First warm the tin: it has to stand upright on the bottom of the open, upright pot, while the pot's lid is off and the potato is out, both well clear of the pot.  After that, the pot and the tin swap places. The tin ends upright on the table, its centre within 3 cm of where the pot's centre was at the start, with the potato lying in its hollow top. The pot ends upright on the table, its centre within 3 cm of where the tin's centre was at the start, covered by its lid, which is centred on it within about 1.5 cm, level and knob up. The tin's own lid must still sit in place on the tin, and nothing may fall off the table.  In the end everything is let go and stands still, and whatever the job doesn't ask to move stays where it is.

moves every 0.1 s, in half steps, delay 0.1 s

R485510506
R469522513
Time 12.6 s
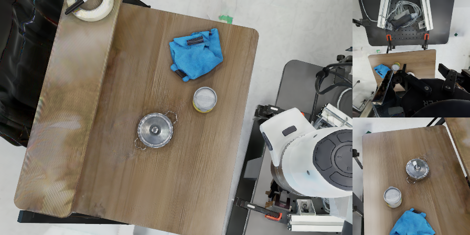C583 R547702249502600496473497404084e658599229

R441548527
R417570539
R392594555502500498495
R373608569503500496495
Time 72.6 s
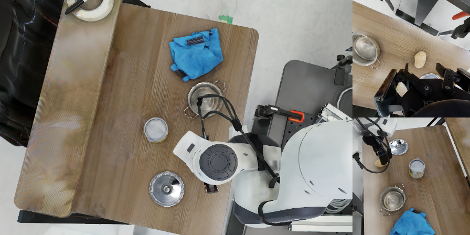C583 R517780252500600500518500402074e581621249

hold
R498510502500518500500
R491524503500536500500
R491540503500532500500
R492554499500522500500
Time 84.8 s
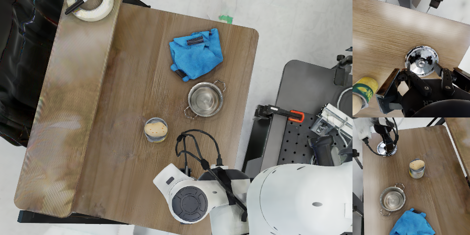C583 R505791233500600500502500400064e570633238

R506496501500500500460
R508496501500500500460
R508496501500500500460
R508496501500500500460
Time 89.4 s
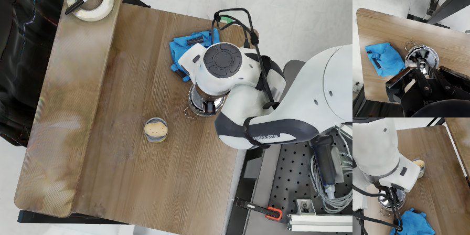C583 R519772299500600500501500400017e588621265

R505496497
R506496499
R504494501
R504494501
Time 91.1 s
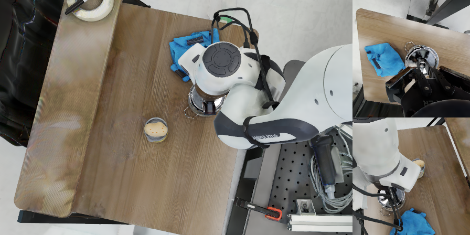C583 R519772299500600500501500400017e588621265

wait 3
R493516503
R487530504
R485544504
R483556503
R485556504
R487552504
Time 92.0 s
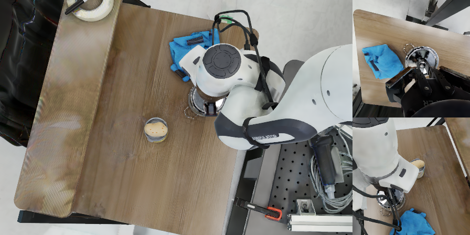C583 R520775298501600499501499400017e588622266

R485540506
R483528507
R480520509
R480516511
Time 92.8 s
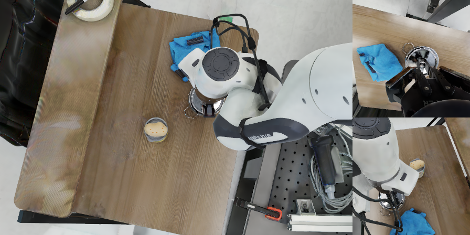C583 R519779298500600499501499400017e585625268

R497510504
R501510504
R503510505
R506512503
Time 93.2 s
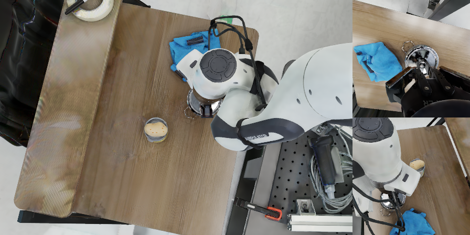C583 R518782298500600499502499400017e583627268

R506506503
R506502503
R504498503
R506498503
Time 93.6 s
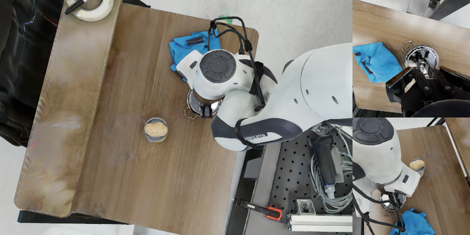C583 R518783298500600499502499400017e583628268

R506498503
R506498503
R504498503
hold
hold
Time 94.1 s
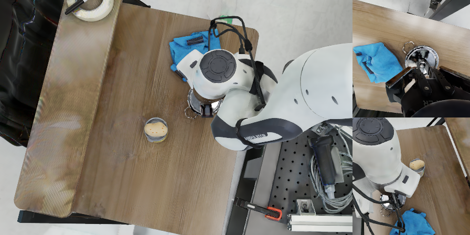C583 R518783299500600500502500400017e583628268

hold
hold
hold
hold
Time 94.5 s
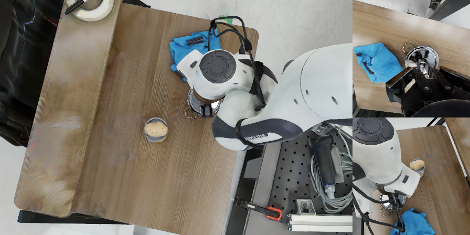C583 R518783299500600500501500400017e583628268

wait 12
R502498498500500500529
R502498498500500500529
R502498498500500500528
R502500498500500500520
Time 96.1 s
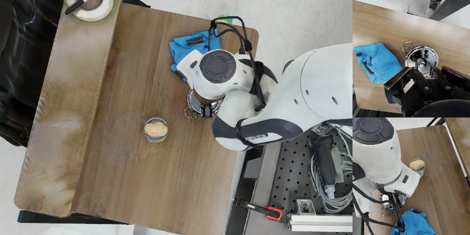C583 R518783299500600500501500400030e583628268

R502500498500500500512
hold
hold
hold
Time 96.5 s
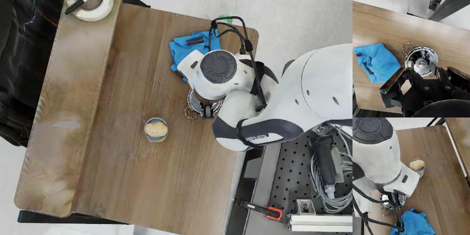C583 R518783299500600500501500400046e583627268

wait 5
R509488495
R518474491
R518442491500500500508
R513412492500500500508
R509384495500500500524
R511368494498500498518
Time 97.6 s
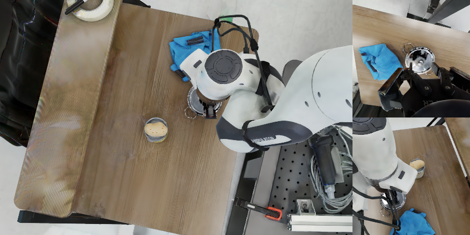C583 R519776298499600501501501400055e587622266

R512374490496500497528
R514388488496500497519
R504418490494500497511
R493442495494500497500
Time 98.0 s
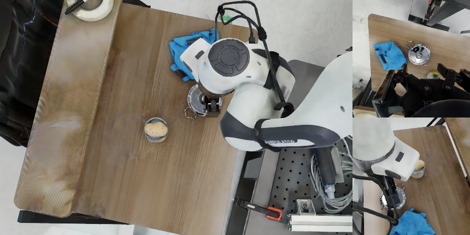C583 R519760299499600502502502400081e595613261

R491468494494500497500
R493486493492500497500
R493498493492500497500
R493500493492500497500
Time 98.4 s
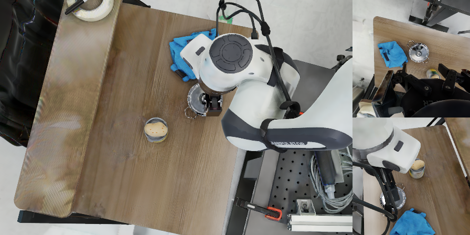C583 R519753300499600503502503400084e599610258

R491500494492500497500
R491500494494500497500
R490500496
R490502498
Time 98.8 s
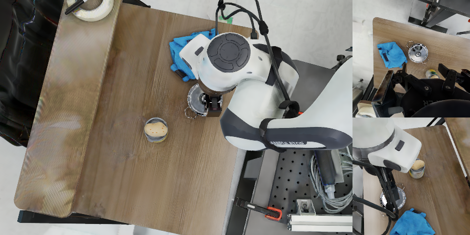C583 R519752299500600502502502400084e599610259

R494506499
R496506499
R498506500
R500504500
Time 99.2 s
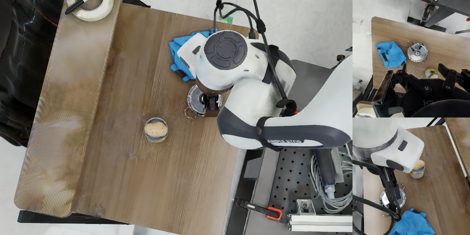C583 R518752299500600501501501400084e599611259

hold
hold
hold
hold
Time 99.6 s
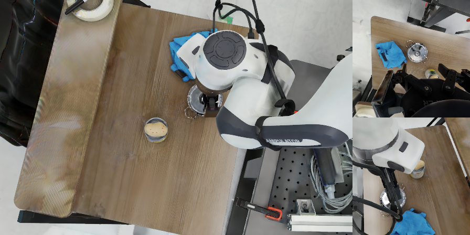C583 R518753299501600500502500400084e598611259

hold
hold
hold
hold
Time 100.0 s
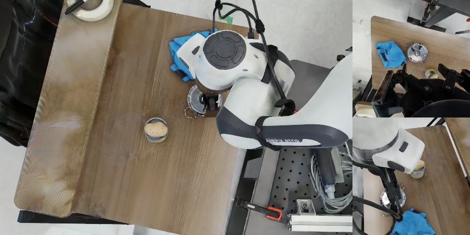C583 R518753299501600500502500400084e598611259

hold
hold
hold
hold
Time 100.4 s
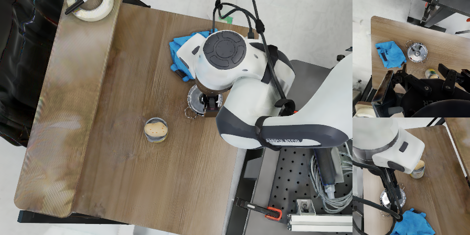C583 R518753299501600500502500400084e598611259

hold
hold
hold
hold
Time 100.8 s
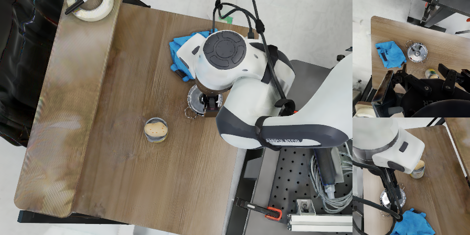C583 R518753299501600500502500400084e598611259

done
